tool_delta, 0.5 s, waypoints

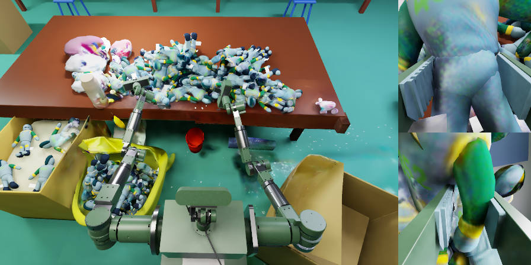R 126 966 1030, -4 28 96, 23 -93 28, 24. L -434 957 1089, -30 45 84, 94 0 33, 52. Camera 1384, -2 82 57, 100 2 0

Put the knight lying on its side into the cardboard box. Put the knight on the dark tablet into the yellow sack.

R523546471487502535476 L466446397500500499460
